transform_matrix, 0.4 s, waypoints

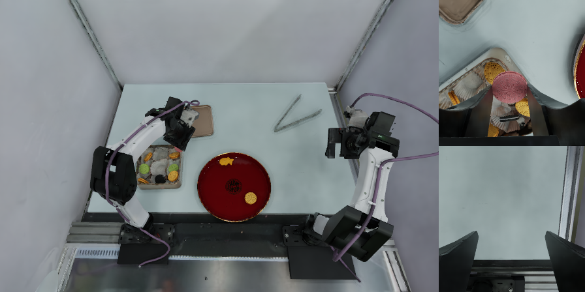R 254 -399 201, 56 0 -83, 1 -100 0, 85. L 336 197 109, 30 -15 -94, -52 -85 -3, 43. Camera -169 6 959, 51 3 -86, 2 -100 -2
right matrix: 0.826 0.007 0.564 0.254 0.005 -1.000 0.005 -0.399 0.564 -0.001 -0.826 0.201; gripper: 0.085
left matrix: 0.798 -0.523 0.300 0.336 -0.501 -0.852 -0.151 0.197 0.334 -0.030 -0.942 0.109; gripper: 0.043

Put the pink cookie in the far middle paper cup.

right matrix: 0.826 0.007 0.563 0.254 0.004 -1.000 0.006 -0.399 0.563 -0.003 -0.826 0.201
left matrix: 0.824 -0.478 0.304 0.337 -0.450 -0.878 -0.162 0.282 0.344 -0.004 -0.939 0.114; gripper: 0.031
